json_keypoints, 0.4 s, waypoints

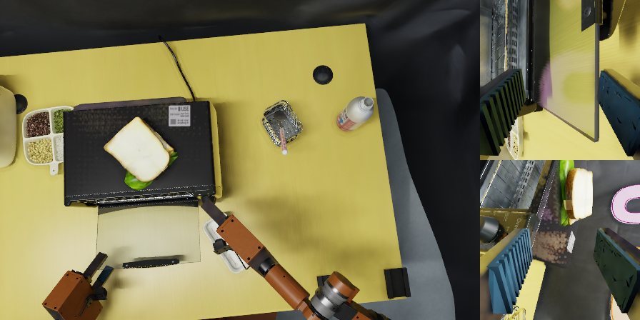R 423 -6 269, 49 78 -40, 25 31 92, 44. L 233 249 85, 80 -20 -56, -59 -17 -78, 51. Camera 427 -65 1100, 14 3 -99, 20 -98 0
{"right": {"points": [364.2, -98.6, 316.5, 415.0, -15.7, 239.3, 430.9, 4.5, 297.9]}, "left": {"points": [137.2, 273.4, 153.0, 212.4, 243.2, 57.7, 254.5, 255.5, 113.2]}}

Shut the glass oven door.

{"right": {"points": [453.9, -175.3, 322.0, 478.9, -104.4, 223.2, 499.2, -70.6, 273.1]}, "left": {"points": [164.8, 281.2, 215.4, 250.0, 253.9, 128.1, 285.5, 264.5, 187.5]}}
